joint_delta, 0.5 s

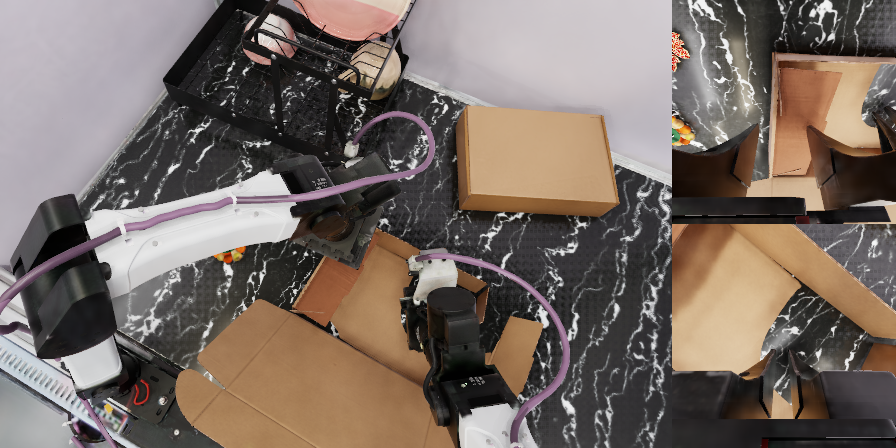R joints 35 95 43 4 0 -1, 311 -85 20, 55 39 -74, 59 -81 1, 15. L joints -35 113 90 -54 -7 -36, 329 81 75, 25 -3 -97, 4 -100 4, 58. Camera 146 -20 750, 31 17 -94, 45 -89 -1

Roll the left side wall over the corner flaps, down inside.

R504501500485496502501 L494516554402514531528
